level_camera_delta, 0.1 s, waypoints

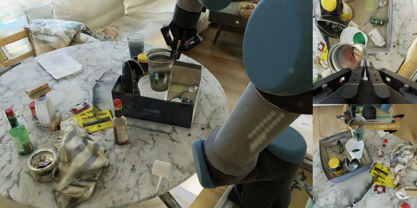R 60 423 782, -19 98 6, 94 20 -28, 4. Camera 715, 0 62 78, 100 0 0

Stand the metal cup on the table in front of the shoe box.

R522498463500500500499
